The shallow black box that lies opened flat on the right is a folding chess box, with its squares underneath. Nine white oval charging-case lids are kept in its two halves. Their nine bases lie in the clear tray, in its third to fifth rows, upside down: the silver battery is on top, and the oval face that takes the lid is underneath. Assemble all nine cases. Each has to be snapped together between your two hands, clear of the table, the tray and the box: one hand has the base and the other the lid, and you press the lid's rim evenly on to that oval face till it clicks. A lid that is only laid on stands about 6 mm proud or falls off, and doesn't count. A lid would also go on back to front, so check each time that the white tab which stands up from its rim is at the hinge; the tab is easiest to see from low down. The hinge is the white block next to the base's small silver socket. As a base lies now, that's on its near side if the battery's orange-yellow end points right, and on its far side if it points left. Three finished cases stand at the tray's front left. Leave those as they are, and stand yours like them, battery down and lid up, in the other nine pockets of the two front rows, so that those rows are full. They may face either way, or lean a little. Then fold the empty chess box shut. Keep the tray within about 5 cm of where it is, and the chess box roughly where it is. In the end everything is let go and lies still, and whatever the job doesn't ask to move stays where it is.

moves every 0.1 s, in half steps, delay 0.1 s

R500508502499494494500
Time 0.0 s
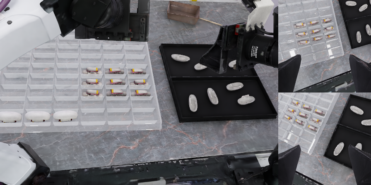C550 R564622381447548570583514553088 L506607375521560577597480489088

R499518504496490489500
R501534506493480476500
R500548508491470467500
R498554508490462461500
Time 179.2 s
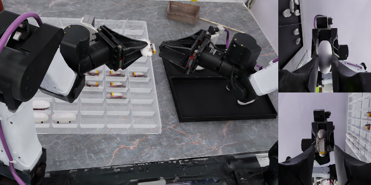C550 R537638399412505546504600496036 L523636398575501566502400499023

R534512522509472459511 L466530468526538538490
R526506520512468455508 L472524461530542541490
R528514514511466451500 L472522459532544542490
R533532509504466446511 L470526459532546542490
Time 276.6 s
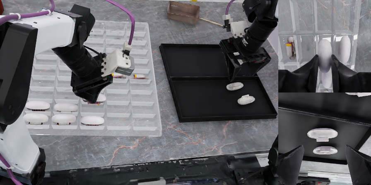C550 R606667410498599510593498536076 L498664374555584503507498400023

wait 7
R496502507 L498518498500498502490
R496506511498498500500 L497536495
R498512510 L495546495
R498514508496500499500 L494546499
R500518502494500499500 L500536510
R500522500492500498500 L501528516508498502490
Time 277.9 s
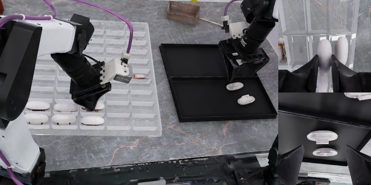C550 R605668410499600508593498536076 L497670371554584500507495400023

R500526498490498498500 L501520515508498502490
R500528498490498498500 L499512512506498501490
R500518500494498499500 L498506510
R500516500494498499500 L496506507
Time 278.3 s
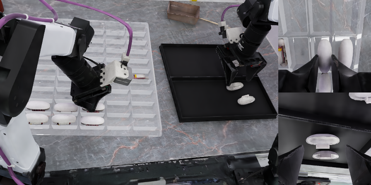C550 R606673409499600502593500537076 L498672373554584501507497400023

R500514500 L497506505
R500516500494498499500 L497504505
R500516500 L497504503
R500518500494498499500 L496504501
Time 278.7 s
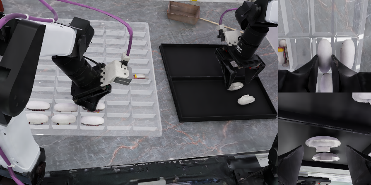C550 R606675409500600499593500537076 L498672373555584502507498400023

R500516500494498499500 L496504499
R500516500 L496504499
R500510502
R499504504
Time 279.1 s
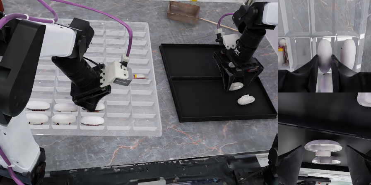C550 R606677408500600496593501536076 L497673373554584503508499400023

R499502504
R499502504
R499502504
R499502504
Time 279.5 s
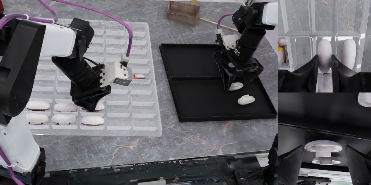C550 R606678408500600496593501537076 L497673373554584503508498400023

R499502504
R499502504
R499502504
hold
hold
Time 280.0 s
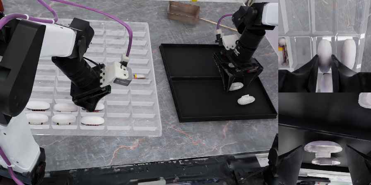C550 R606678408500600496593501537076 L497673373554584503508498400023

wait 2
L500504500
L500508500
R500498500500500500472 L500508500500500500514
R500498500500500500472 L500506500500500500505
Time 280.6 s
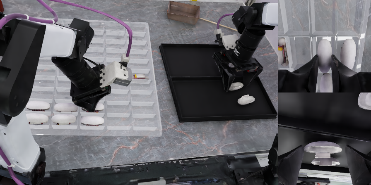C550 R606678408500600496593501537073 L497673373554584503508498400023

R498498500500500500480
R500500500498500498491
R500500500498500498491 L501502496
R500500498498500498491 L501502496
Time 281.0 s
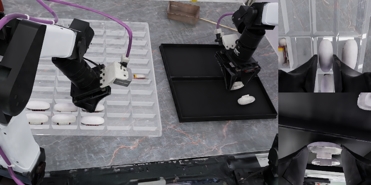C550 R606678409500600496593501537058 L497674374554584504508499400028

R501500494
R501484494 L500492498
R501468494 L500482500
R501460496500500502490 L502462500
R499456496501498504490 L501442504
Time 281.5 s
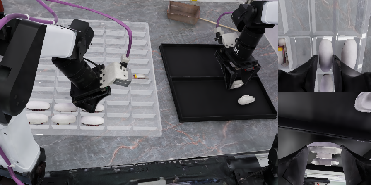C550 R606677410501600497593500538058 L497674373553584503508499400028

R494454490504496509490 L503432507500498498500
R490448490507492514490 L505430507501498496500
R477440491514488521490 L510432512495488487506
R465436490517486526490 L513436515489480477506
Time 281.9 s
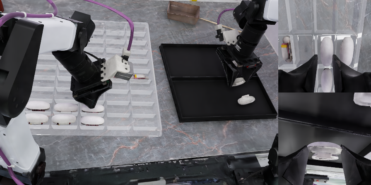C550 R605673409500600498592501539058 L497668374553585502509496400028

R450444485518480532490 L520440521482472468500
R438456476517478536490 L524446524476468460500
R429468470516474540490 L529452525472466457500
R422472473517472543490 L531454525471466455500
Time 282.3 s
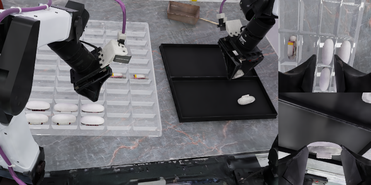C550 R600665409488599505588508547058 L498663376562579503521487403033

R418470482521472543490 L533452528471466453507
R415468486525472546490 L534446534473464453507
R413466487527470547490 L535444538476464452505
R413464487526470549490 L536442543478464452500
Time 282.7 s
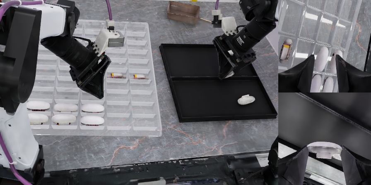C550 R590662406471595510579518558058 L501660378574567502534466413039

R412462489528470549490 L533442544480464453500
R411462487528470551490 L532446542478464452500
R411462487528470551490 L530450539478464452509
R408458488530468551490 L529454535476464452509
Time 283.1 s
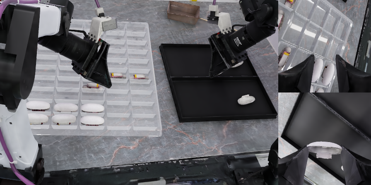C550 R581659404455588515569524568058 L504656382583556509541451423039

R406456488530468551490 L527452537476464452506
R406454488531466554490 L526444540478464452500
R407452486531466554490 L523438544482464453500
R407448486531466554490 L523432546485464454500
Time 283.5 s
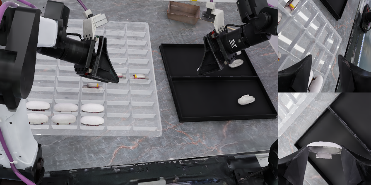C550 R569656402435575516553529580058 L508655385589541518544429445048

R405446486533466556490 L520426547487464454500
R405444484533466556490 L520418549489464455500
R408442482530466558490 L518416549491464455500
R408436482530466558490 L518416547493464456500
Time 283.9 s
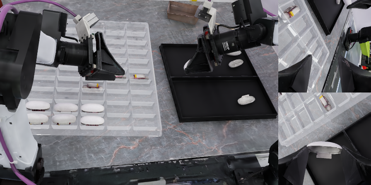C550 R557653400420559514536527589058 L511653389591529530538414467048

R408432482532464558490 L516422549491462457500
R411434479532464558490 L518428549490460459500
R411438477531464556490 L520434549489460459500
R419448476527466553490 L519440545488462461500
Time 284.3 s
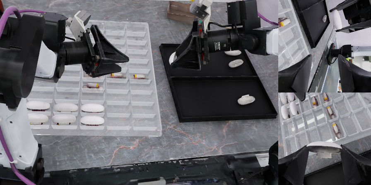C550 R546647399409540510520521596058 L512647392589518542528406481048

R439458479520472541490 L512446539495468468500
R451460479519474537490 L509448535498472473500
R461460481518478532490 L508452530501474478500
R464468478516478530490 L509458526500476480500
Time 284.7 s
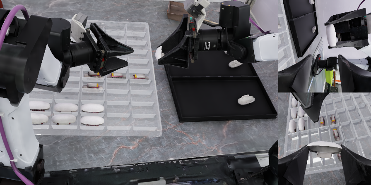C550 R535643398403522502505514599058 L515644396584511553515401496048

R471476475513480525490 L509464523500478482500
R479480475511482523490 L506468520503480484500
R483482476510484519490 L506470518505482487500
R485484476509486516490 L509472514504484489500
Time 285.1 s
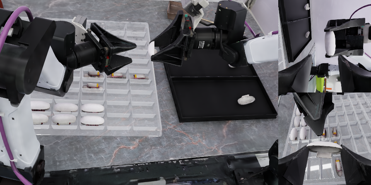C550 R529640398401512496497508600058 L517642397580508559508400503048

R487488477509486516490 L512472511506484489500
R486488479507486516490 L512474509506486489500
R492492482506488511490 L508474510508486490500
R498494481504490509490 L501472513512488492500
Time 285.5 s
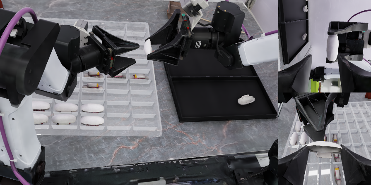C550 R526638397400505492492504600058 L519642397577508563503400508048

R502492482505492507490 L497472512513490495500
R503492484503494505490 L498472510513494497500
R503498484501494504490 L500472508513494497500
R503500484502494502490 L500472508513496497500
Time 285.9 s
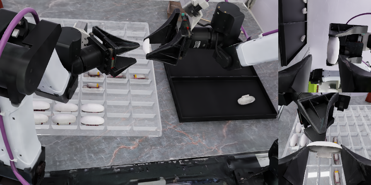C550 R525637397400503491491502600058 L519642398576507565502400509048

R503500484 L501474506513496499500
R503504488 L499478504511498498500
R504502493 L499484504508498500500
L500488502506500499500
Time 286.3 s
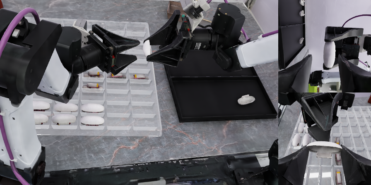C550 R526637395401502489489501599058 L519640398575504566501400506048

L502492502
L502494500
L502496500
hold
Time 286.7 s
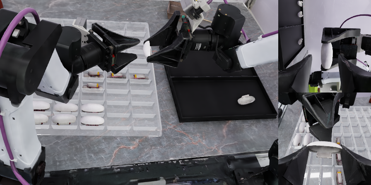C550 R526637395401502488488501599058 L519639399574502567500400503048

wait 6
L507496506502504502500
L514498511502508502500
L525500507502512502500
L533510499497514503500
L535526489493512505500
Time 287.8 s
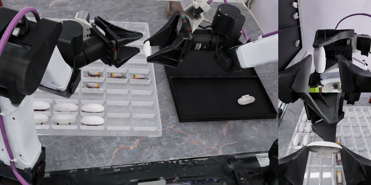C550 R526637395401502488488501599058 L521635401576498565500400498048

L534530485491508504500
L525530489489504504500
L517530496489502504500
L506530501489498504500
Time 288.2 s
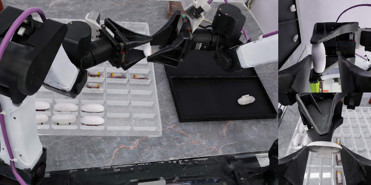C550 R526637395401502488488501599058 L527635398580499560500400498048

L499528506491496504500
L499528506491496504500
L499528506491498504500
L499526506491498504500
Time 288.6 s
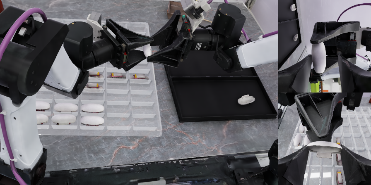C550 R526637395401502488488501599058 L527635398580499560500400498048

L499524504491498502500
L497518503493498503460
L498510502498498502460
L498504500500500500463
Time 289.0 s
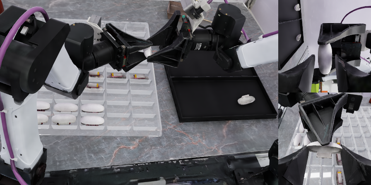C550 R526637395401502488488501599058 L527638398579502561502400502037

L498504500500500500478
L498504500500500500478
L498502500500500500478
R498500502500500502514
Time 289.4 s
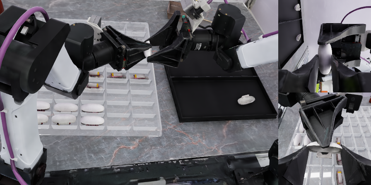C550 R526637395401502488488502599058 L527638398579502561502400502022

R498498502500500502514
R500498500500500502512
R500500500
hold
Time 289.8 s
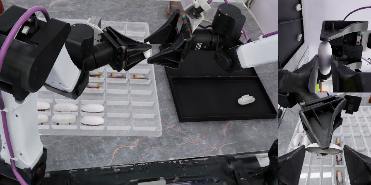C550 R526637395401502488488502599070 L527639398579503561502400503022

L498496498
L498496498
R502502500 L484496501
R508502502 L468496505500496500490
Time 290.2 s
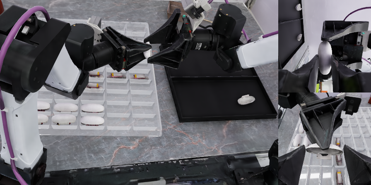C550 R526637395401502488488501599070 L527639398579503561502400503022

R514504503 L444496514500488498490
R518504502 L424494522500480498490
R522502503 L414488528502474498490
R518502502501500494500 L412478530505472497490
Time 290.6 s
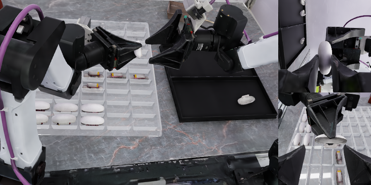C550 R527637395401502488489502599070 L519641401575505566502400505022

R512502501502498490500 L414472528507470497490
R510502500503498486500 L412474530507468497490
R506500501504498489500 L434478522505476497490
R502504511506500483488 L433478524505474497490
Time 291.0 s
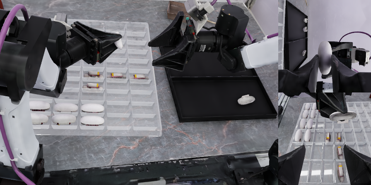C550 R530639395401505488489504599070 L506640407564504577501400505023

R496506518509500477488 L431478526505472497490
R493508523510502472491 L416478531505468497490
R496506520509502477500 L431478524505472497490
R494520517509502467487 L438478521505476497490
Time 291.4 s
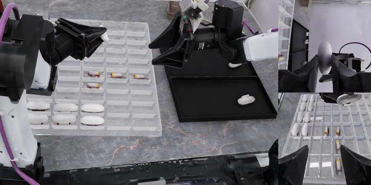C550 R530641397402515489489503599059 L495640411552504585501400505023

R493532515509502459487 L442478520505478497490
R486536519513500452479 L456478515505482497490
R488550520512500445488 L467476509505486497490
R492572517507502440476 L487476503505494497490
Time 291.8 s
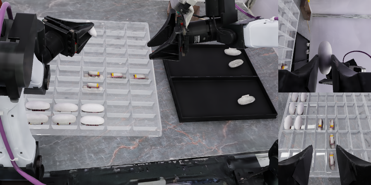C550 R528642401405530492491498600040 L487640414543505590501400505023

R499582516504502435483 L494476501505498497490
R501578515504502435488 L498478500505498497490
R502568517506502436500 L498476500505498497490
R503562515507502438500 L498478500
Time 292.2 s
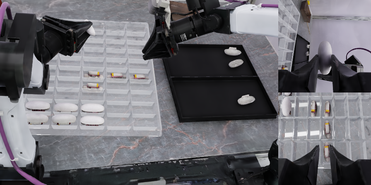C550 R526650404414551494492498600020 L487640414542504591501400504023

R505560515507500438500 L498486500
R509546508504500452500 L500496502
R511542504504498462500
R515538499502498472500
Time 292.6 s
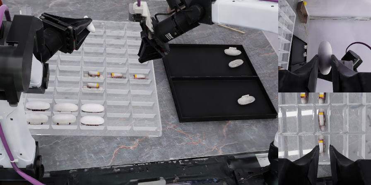C550 R524658407431572498493496600020 L486637414542502591500400502023

R508530502503496476500
R500524502502496482500
R496516501503496486500
R496514499502494490500
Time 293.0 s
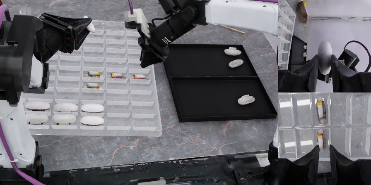C550 R526663408438579499494497600020 L486637414541502591499400502023

R496514499502494492500
R495516497501494494500
R495514497501494496500
R493510496501494496500
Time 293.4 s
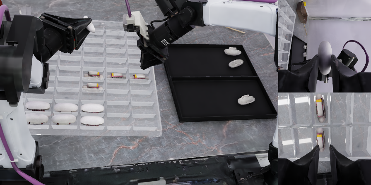C550 R527665408440580499494497600020 L486637414541502591499400502023

R493508496501494496500
R493508496501494496500
R493508496501494496500
R493506496502494498500
R493504496502494498500
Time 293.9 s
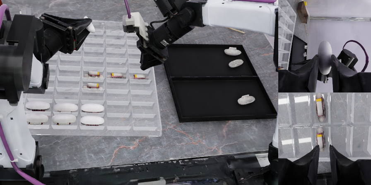C550 R527666408441581499494497600020 L486637414541502591499400503023

R494498499
R498496502
R500496502
hold
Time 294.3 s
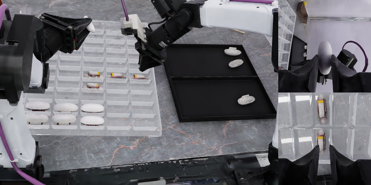C550 R526666407441581498491496600020 L486637414541502591499400503023

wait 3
R497504495498496502500
R494506490497490503500
R493510492495492503500
R496514491496492501500
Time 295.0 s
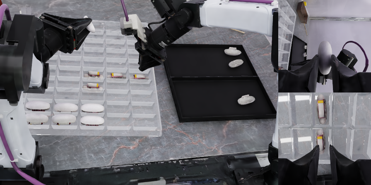C550 R526666407441581498490495599020 L486637414541502591499400503023

R496514491494494501500
R496512489494496501500
R496514491493496503500
R496516489492498500500
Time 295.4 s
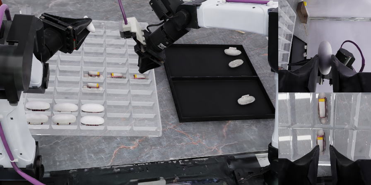C550 R526669407442582496488496599020 L486637414541502591499400503023

R496518489492498500500
R496518489492498500500
R498516489492498500500
R498516489492498500500
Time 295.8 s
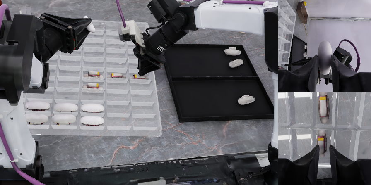C550 R526671407444582495488498599020 L486637414541502591499400503023

R496512489493498503500
R496514489493498503500
R496514489493498503500
R498518489492498500500
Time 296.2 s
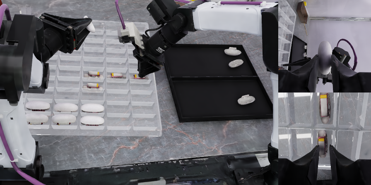C550 R526673407445583494488499599020 L486637414541502591499400503023

R498518489492498500500
R499518487492498500500
R501518488492498500500
R501518488492498500500
R501518488492498500500
R501518488492498500500
R503516488494498501500
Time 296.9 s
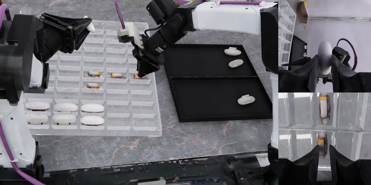C550 R526673407444583493488500599020 L486637414541502591499400503023

R503516488494498499500
R503516488
R504516491
R504516491
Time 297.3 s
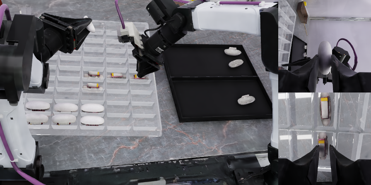C550 R526673407443582492487500599020 L486637414541502591499400503023

R501496494500500502500
R500476498503500505500
R500464498505500507500
R498452500509500508500
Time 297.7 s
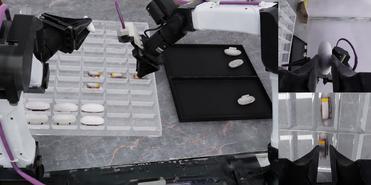C550 R525673406443582492487501599020 L486637414541502591499400503023

R500454500509500508500
R500454500509500508500
R500454500509500508500
R500454500509500508500
R500454500509500508500
R498456502507500508500
